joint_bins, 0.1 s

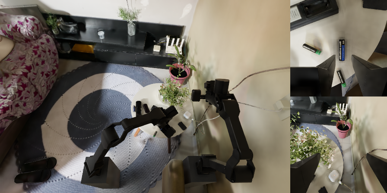R joints 0 70 74 -44 1 1, 353 -313 271, 76 -1 -65, -2 -100 0, 86. L joints -60 122 97 -50 -3 -10, 241 -89 49, 17 -20 -96, -76 -65 0, 29. Camera -139 42 959, 56 -2 -83, -1 -100 2

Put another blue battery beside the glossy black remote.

128 128 128 128 128 128 255 128 128 127 128 128 128 84
